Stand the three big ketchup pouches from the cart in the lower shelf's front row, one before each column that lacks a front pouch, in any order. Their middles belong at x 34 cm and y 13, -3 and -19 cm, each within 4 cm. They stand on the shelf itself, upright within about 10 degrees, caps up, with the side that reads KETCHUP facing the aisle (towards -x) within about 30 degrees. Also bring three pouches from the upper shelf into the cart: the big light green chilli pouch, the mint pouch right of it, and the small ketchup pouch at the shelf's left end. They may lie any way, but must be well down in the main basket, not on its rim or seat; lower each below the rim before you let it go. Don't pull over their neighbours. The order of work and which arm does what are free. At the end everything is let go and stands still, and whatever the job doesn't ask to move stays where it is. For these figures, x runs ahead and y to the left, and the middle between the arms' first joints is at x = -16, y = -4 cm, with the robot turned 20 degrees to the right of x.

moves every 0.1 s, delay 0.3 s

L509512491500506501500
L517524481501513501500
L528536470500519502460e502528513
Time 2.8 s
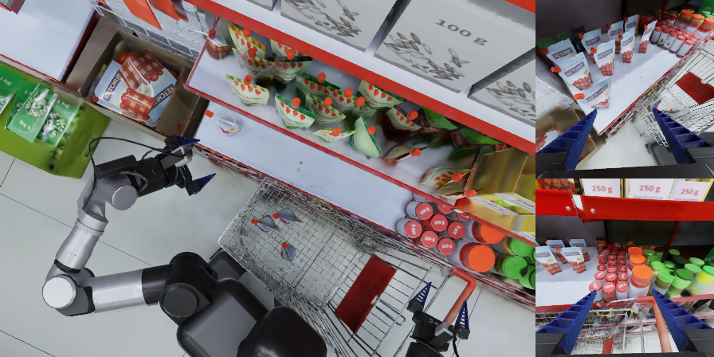C586 R627818196546526585589497454104e559830094 L461822287574557535544498410104e384781203

L533543464500522503460e504533519
L538542461500523504460
L537543461499522505472
L536542460499522507485e508516536
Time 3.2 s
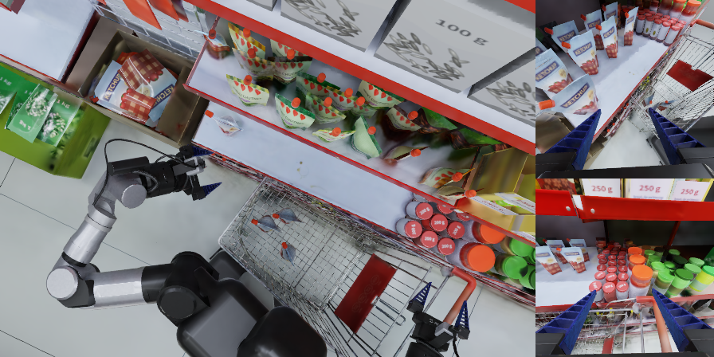C586 R627818196546526585589497454104e559830094 L468834278578560520524500403079e385787207

L536542459499521508500e512517541
L537540458500522508500
L535541458501521509500
L534541457503521510500
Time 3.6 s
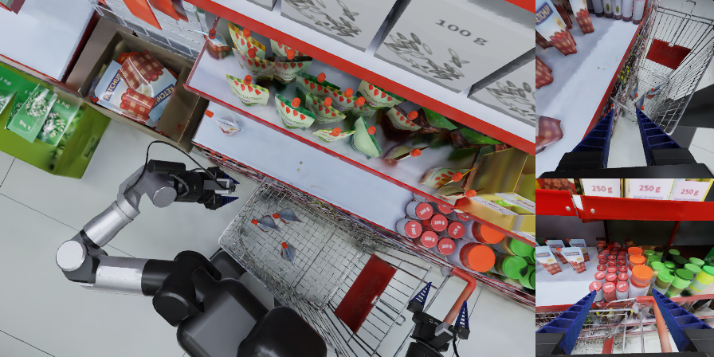C586 R627818196546526585589497454104e559830094 L483853262574567495493500400042e388794220

L533540455504522510500
L532540455505523509500
L531541456506523509500
L531542456508523508500
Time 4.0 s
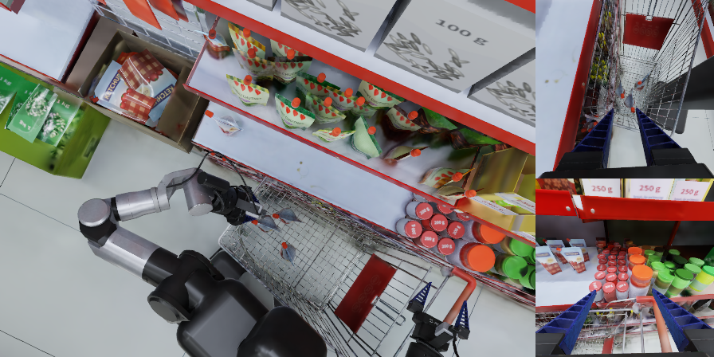C586 R627818196546526585589497454104e559830094 L497871246558578477463500407042e398799242

L530542456509523508500
L528543456511522510500
L527544457513522511500
L521542463511518509500
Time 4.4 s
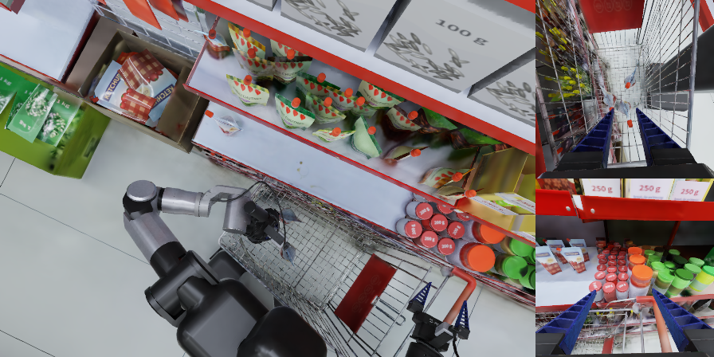C586 R627818196546526585589497454104e559830094 L510889228537588470435502424042e421819252

L516541472510514508500
L508535485506508506500
L504527492503504502500
L501515499
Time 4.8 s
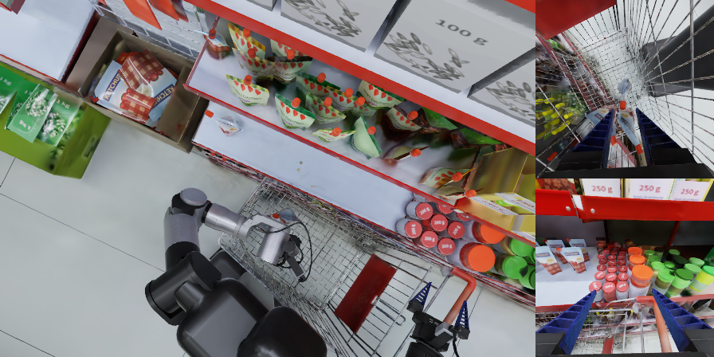C586 R627818196546526585589497454104e559830094 L521907212517596478416503446042e447835247

L500504497
hold
hold
L502516497
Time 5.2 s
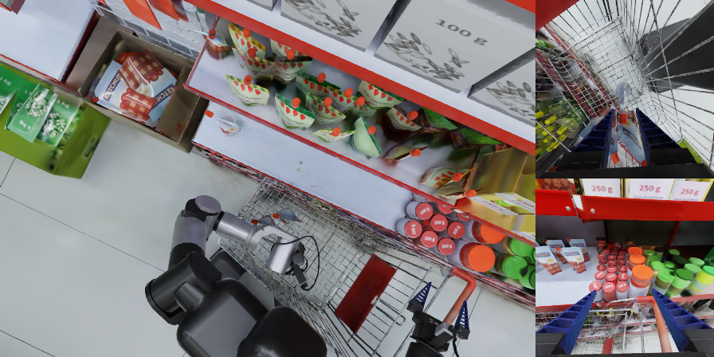C586 R627818196546526585589497454104e559830094 L522916209513597482413502451042e455839242

L505531494
L502534494
L501530496499500501500
L500518498499500501460
L499507499500500501460
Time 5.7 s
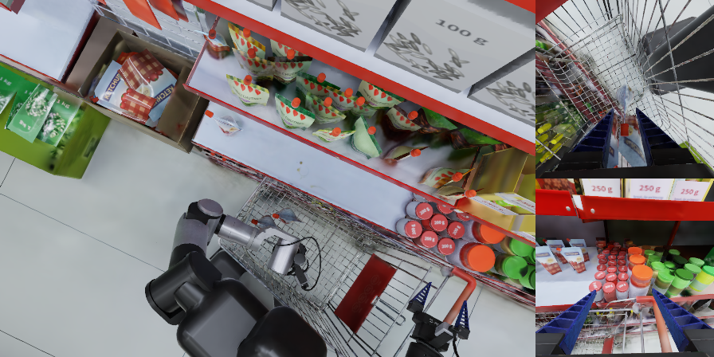C586 R627818196546526585589497454104e559830094 L524924207513597482413503451042e456840239

L500502499500500500473
L500501500500500500493
L500501501500500500495
L500500501500500500495
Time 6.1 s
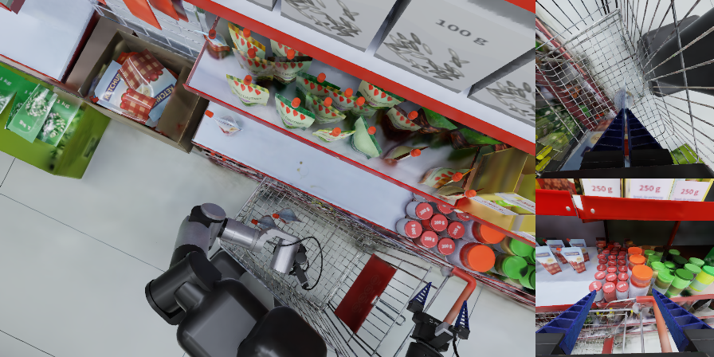C586 R627818196546526585589497454104e559830094 L524930206512597481413501451007e458841237

L500485501500500500495
L500469501
L509452504499499499495
L516441506499498499495
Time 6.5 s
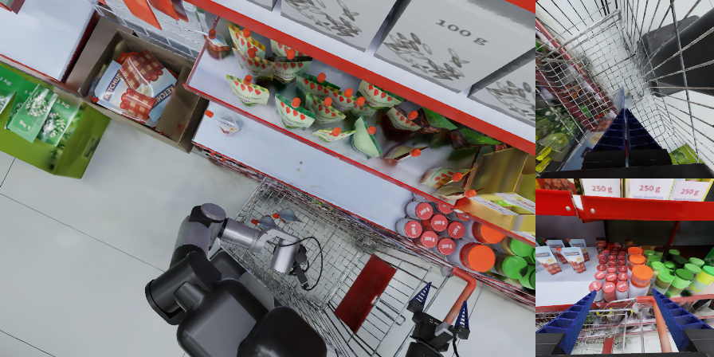C586 R627818196546526585589497454104e559830094 L524929206512597481413501452005e458841237

L524438511499496498495
L527440512497496497495
L529441515498495496495
L530441514498494495495
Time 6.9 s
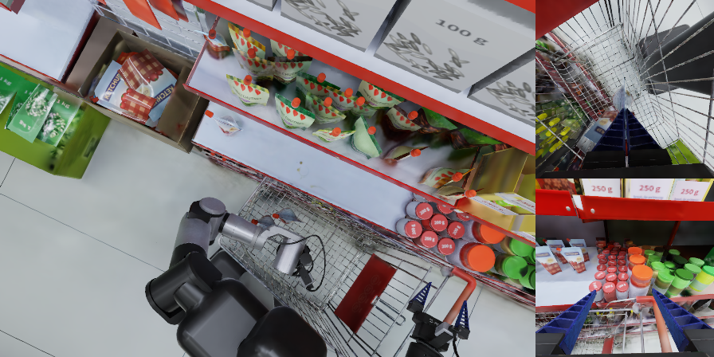C586 R627818196546526585589497454104e559830094 L527910208511597480414499449005e460838242

L530441514499493494495e525477522
L529441515499493494495e525471526
L528442518500493494495
L528442518501492494495
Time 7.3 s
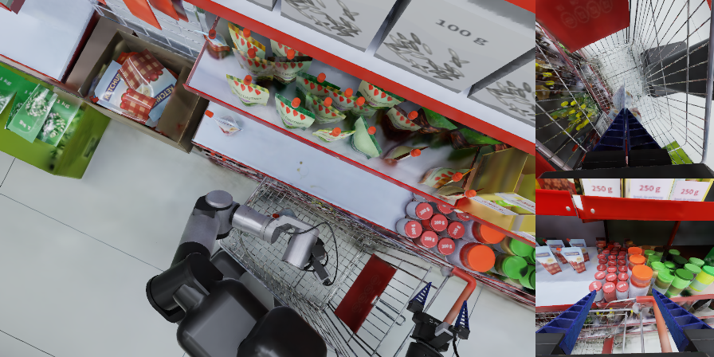C586 R627818196546526585589497454104e559830094 L537886213517596477419500442005e468833247

L528441517501491495495e526465518
L527441516500490495495e525459520
L528443523503489494495
L527444523504488494495
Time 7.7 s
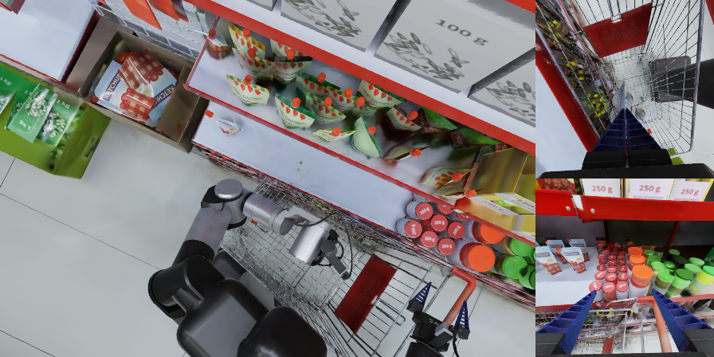C586 R627818196546526585589497454104e559830094 L547863220525594479426505433005e478822255

L529448528506484494495
L532453533507482494495e518451510
L532470544506482498495e511453511
L531484555506481500495
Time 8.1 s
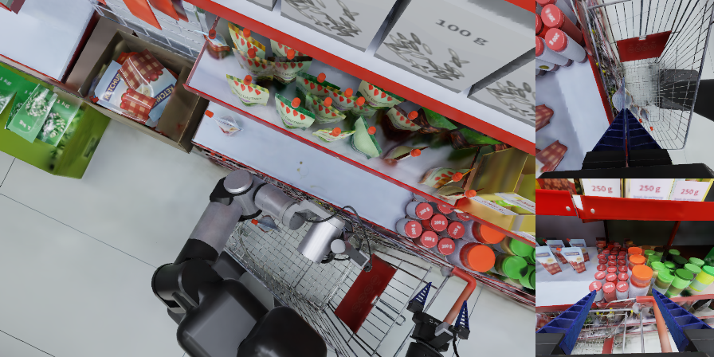C586 R627818196546526585589497454104e559830094 L558840229535593488440512421005e487807260

L527501554503483503496
L525509550500487503495
L518518538499491503495e504486499
L512520528500494502495e502489501
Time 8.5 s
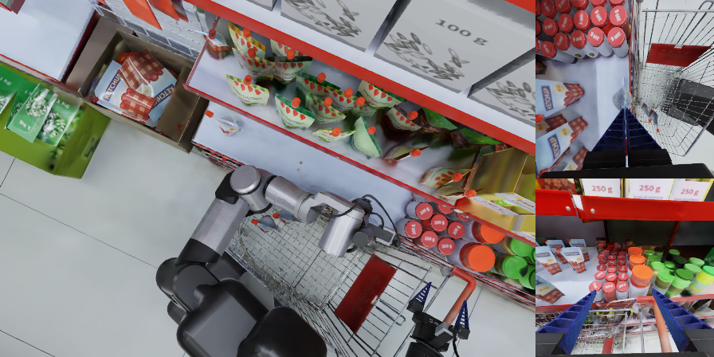C586 R627818196546526585589497454104e559830094 L571830248537593506463520409005e493792262

L505518516501497501495
L502514507
L501508501
hold
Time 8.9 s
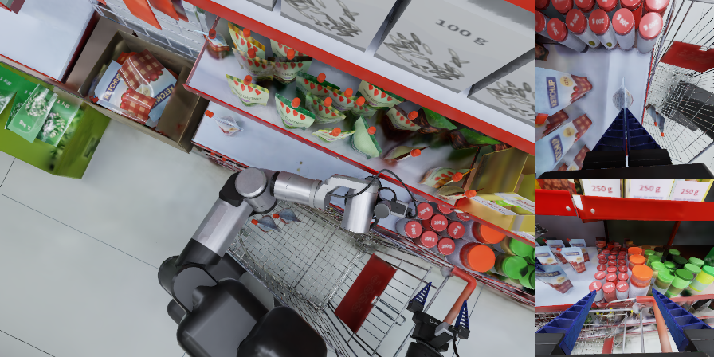C586 R627818196546526585589497454104e559830094 L577838262533594509473518406005e495789261

hold
hold
L500499500500500500540
L499497499500500500540
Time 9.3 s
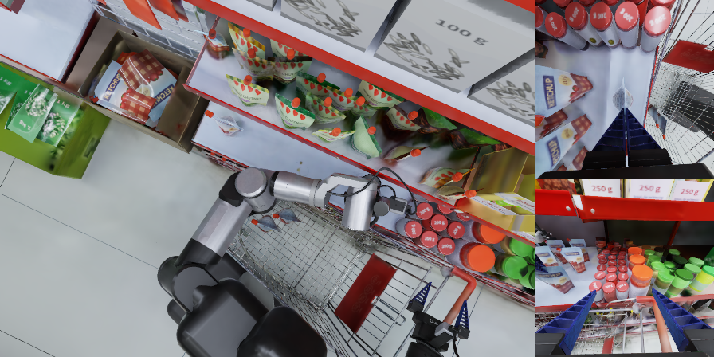C586 R627818196546526585589497454104e559830094 L577840263533594509474519405005e495790262

L495488498500500500540
L493479498500500500532
L487468496501499499519e490478510
L480462491501499499507e486473513
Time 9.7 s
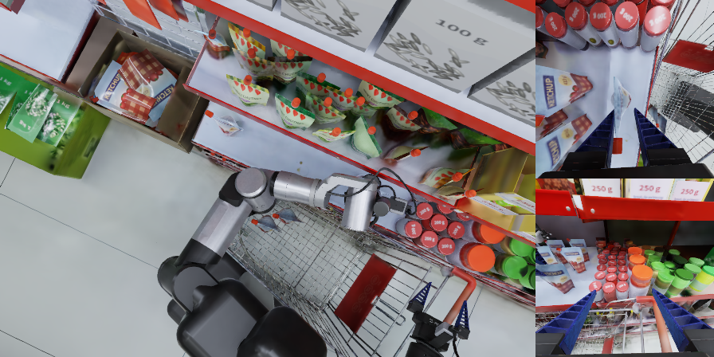C586 R627818196546526585589497454104e559830094 L577840263533594509473519405042e495789262

L465480482504497497478
L452500473505493496477
L448491484504493497488
L453470501503492496500e464474517
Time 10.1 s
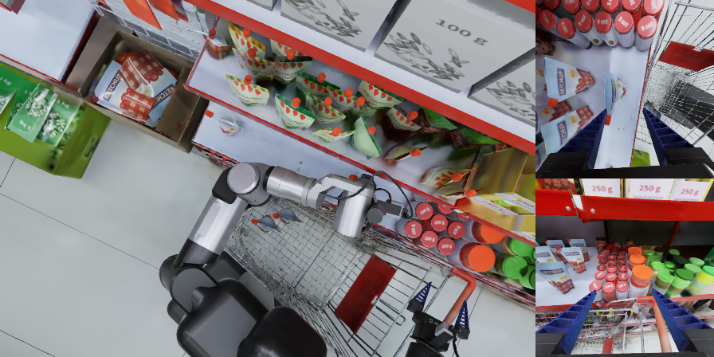C586 R627818196546526585589497454104e559830094 L570828259534593511477520405062e490782266

L464456516502492495500e463461515
L473449523502494495500
L476445526500492492500
L475446526500492491500
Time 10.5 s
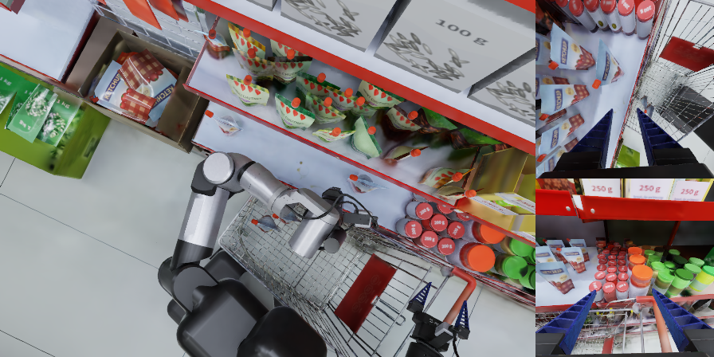C586 R627818196546526585589497454104e559830094 L550821255536591519490524403045e476778272

L473447526501492489500e451469501
L472447525501492486500e443470497
L471447526502490484500
L470449525502490483500
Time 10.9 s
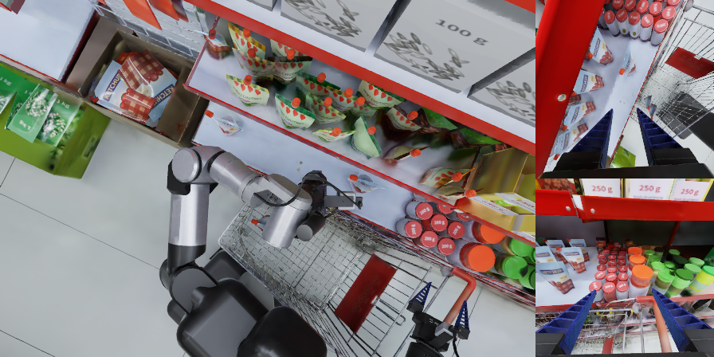C586 R627818196546526585589497454104e559830094 L539800265544587523503524403045e460767275

L470450525501490481500
L470450525501490480500e430480467
L472453525501491481500e421461438
L483472517501494490500
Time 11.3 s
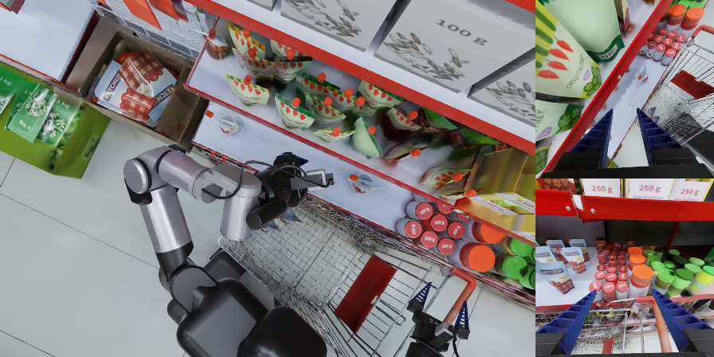C586 R627818196546526585589497454104e559830094 L527777276560574532523523405045e436757270

L480471522501492489500
L476459525500493481500e460480440
L468449537501489477500
L477460533500492478500
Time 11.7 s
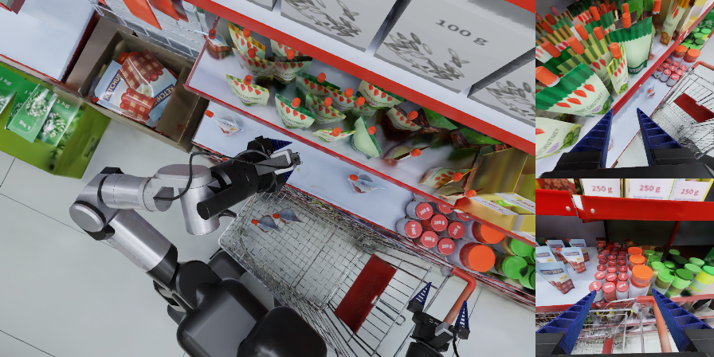C586 R627818196546526585589497454104e559830094 L518761284572558539536517408045e411747252

L483466532500494480500
L497483525500496487500
L508494520500498493500
L508502508
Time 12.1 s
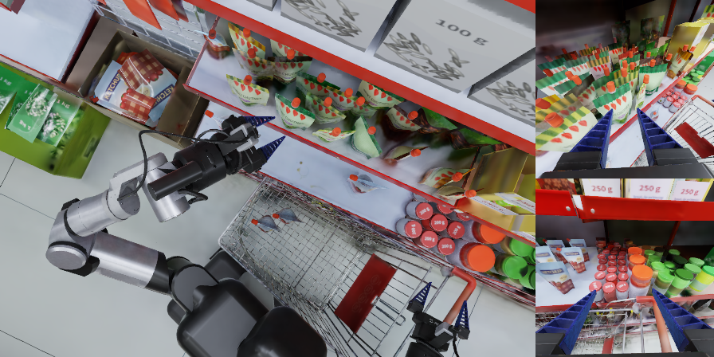C586 R627818196546526585589497454104e559830094 L508743296581533548549504413045e400745235

L501501503
hold
hold
L511503507500500500494
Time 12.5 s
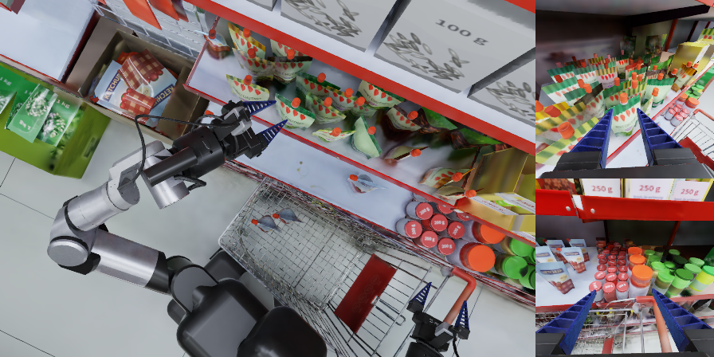C586 R627818196546526585589497454104e559830094 L510740303583525550552500414045e400745237

L522506514500499501494
L524508513
L520506511
L512503507500500500460
L505501503499500500460
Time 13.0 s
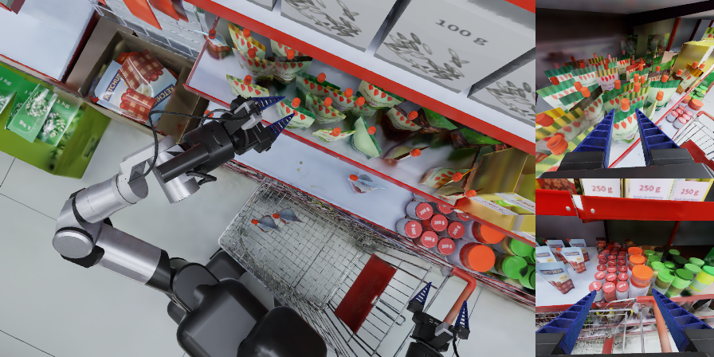C586 R627818196546526585589497454104e559830094 L515742307582526551552500415040e404745241

L501500501499500500476
L500500500500500500484
L500500500500500500484
L500500500500500500484
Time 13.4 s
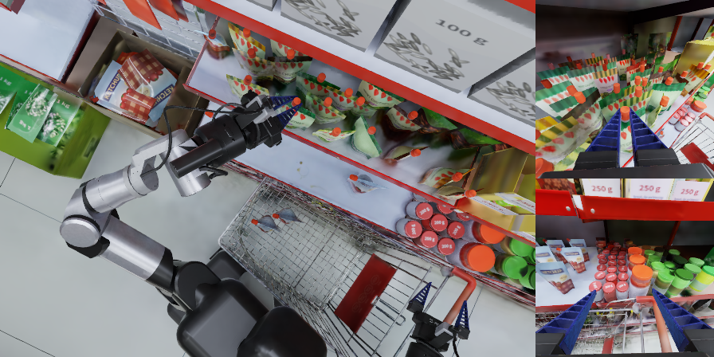C586 R627818196546526585589497454104e559830094 L519743309582526551552500415017e407745247

L500484499
L499468499
L492467480500502500490
L484479460499503502490
L484500447497508508490
L488518441494513513490
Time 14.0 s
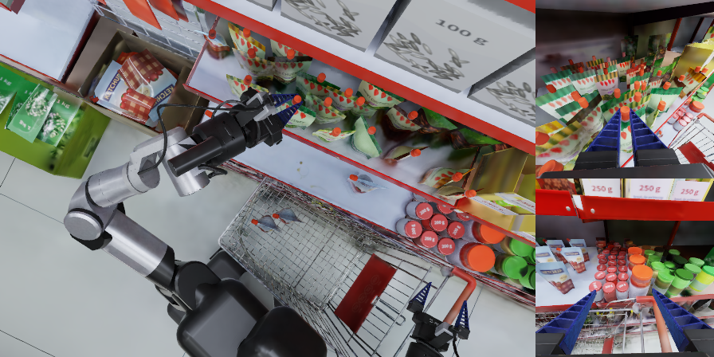C586 R627818196546526585589497454104e559830094 L519737308582528550552500415017e409746249

L497533446494514514490e496497492
L505539452496515513490e499497497
L511550460497515514490
L517553464498515513490
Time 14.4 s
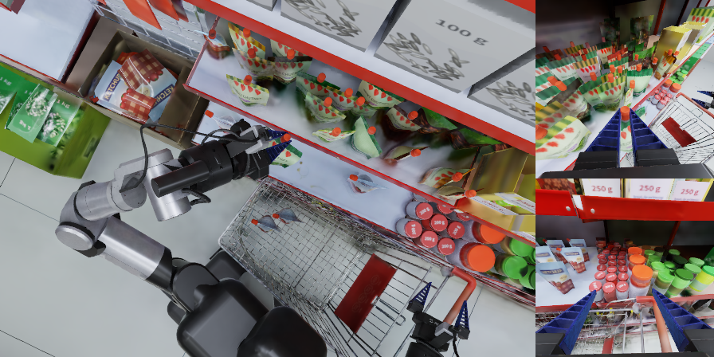C586 R627818196546526585589497454104e559830094 L514741286583543535539499408017e406745245

L520557467498515511490
L521557469499515510490
L520558471499514509490
L520557471498514508490
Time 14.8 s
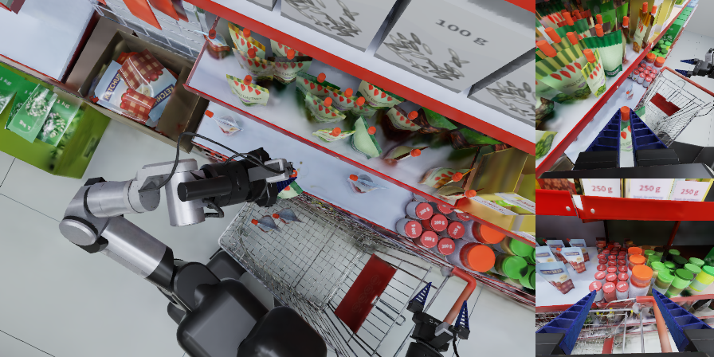C586 R627818196546526585589497454104e559830094 L520761269579560515518500402017e409746249

L519558471498514508490
L518558469498515507490
L515559468497515506490e532539529
L514559468497514506490e533544526
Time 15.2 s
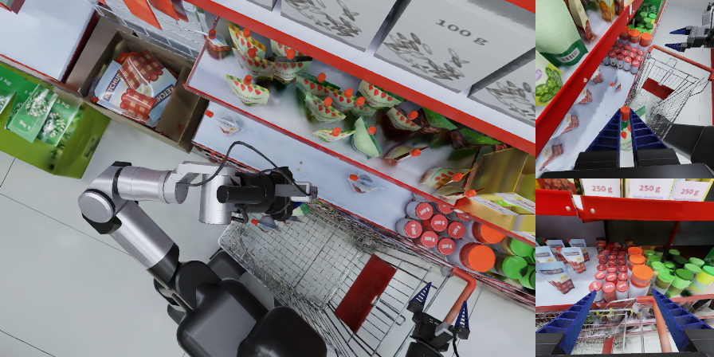C586 R627818196546526585589497454104e559830094 L529785257572570498498500400017e417753260

L512558468496513505490
L511558467497514505490
L509559467497513504490
L508558467497512504490
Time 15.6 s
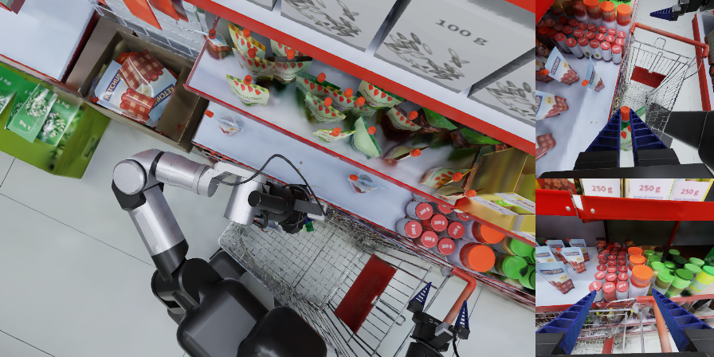C586 R627818196546526585589497454104e559830094 L536810245563575482477495403017e431768271

L507558466497512504490e527548501
L508558467497511503490e526551496
L507559468497510502490
L507559469498509502490
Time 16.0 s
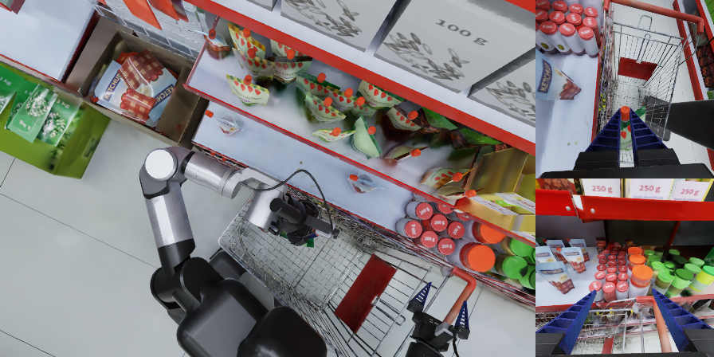C586 R627818196546526585589497454104e559830094 L540835232554578468459491409017e442784275

L506559468499508502490
L506559468500508502490
L505559468500507501490e516543477
L505558469501506500490e513543473
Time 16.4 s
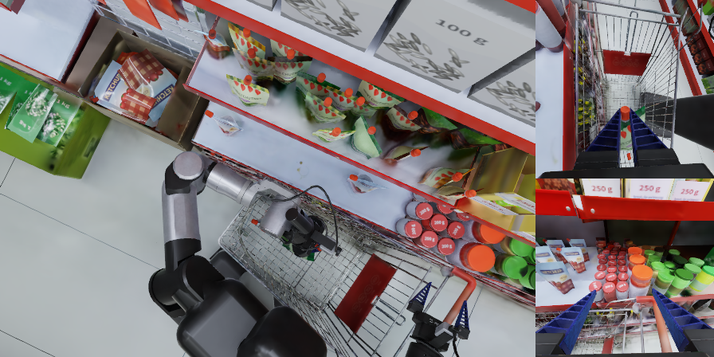C586 R627818196546526585589497454104e559830094 L544860219547578459447488416017e452804271

L503559467502505501490
L503559468503505500490
L502559468503505500490
L501560470504504500490
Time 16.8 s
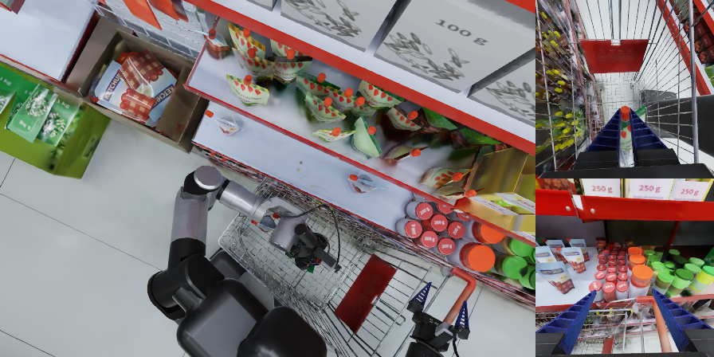C586 R627818196546526585589497454104e559830094 L547884206542579456438490422017e459820262

L501561471505503499490e507531459
L500562473505503499490e506529456
L499556480503502500490
L498551488
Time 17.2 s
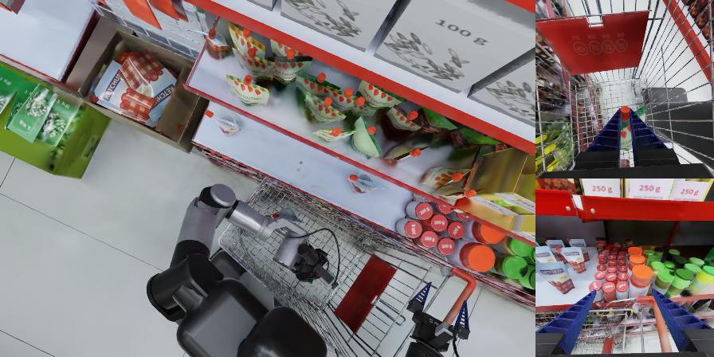C586 R627818196546526585589497454104e559830094 L549909193541581458433496426017e465832249

L499540496
L498530499
L499513502501500500529
L499501502501500500529
